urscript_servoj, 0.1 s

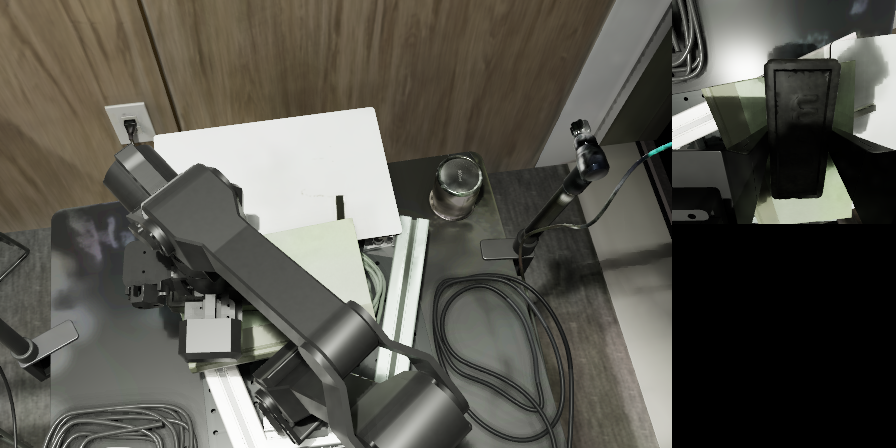R joints 37 58 43 -68 4 -48, 136 84 111, 13 0 -99, 99 -9 13, 44. Camera -196 -1 904, 44 -6 -89, -13 -99 0
servoj([0.6398, 1.0154, 0.7484, -1.1919, 0.0740, -0.8406])
rq_move(125)

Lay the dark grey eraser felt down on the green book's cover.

servoj([0.6398, 1.0150, 0.7487, -1.1928, 0.0740, -0.8406])
rq_move(152)
